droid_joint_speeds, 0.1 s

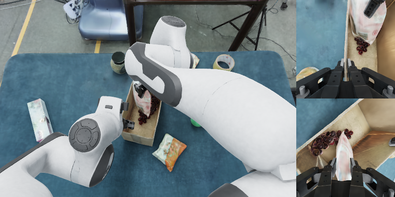R joints 9 29 11 -99 14 120 104, 578 10 149, -22 25 -94, -62 71 33, 27. L joints 24 -5 -46 -158 -6 176 -53, 456 93 149, 37 -9 -92, -14 -99 4, 5. Camera 248 -17 867, 39 2 -92, 3 -100 0

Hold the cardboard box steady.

[-0.01, -0.20, 0.00, 0.11, 0.00, -0.30, 0.08, 0.68, 0.00, 0.00, 0.00, 0.00, 0.00, 0.00, 0.00, 1.00]
